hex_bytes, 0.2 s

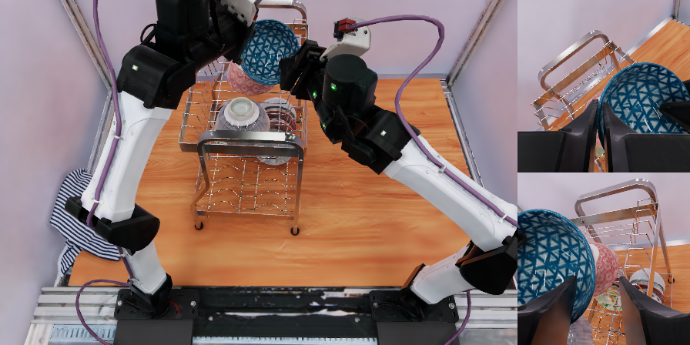R 57 514 544, -25 5 97, 89 41 20, 42. L -28 456 574, 57 22 80, 74 29 -61, 6. Camera 962, -2 86 51, 100 3 0

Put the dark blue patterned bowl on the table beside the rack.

7FC80282A7F38127FF82B800800800800800800FFF
